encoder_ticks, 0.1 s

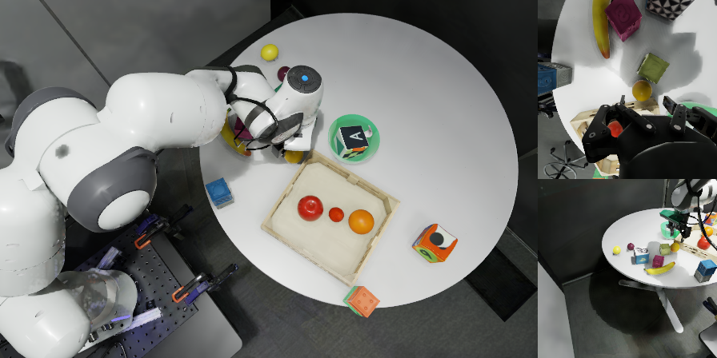R joints 11 37 -10 -105 10 141 83, 641 21 96, -1 1 -100, 100 5 -1, 83. Camera 340 -255 1063, 18 24 -95, 78 -63 -1
2178,2470,1930,849,2165,3651,2992,83

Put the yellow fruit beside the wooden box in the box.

2190,2479,1919,855,2162,3657,3020,82
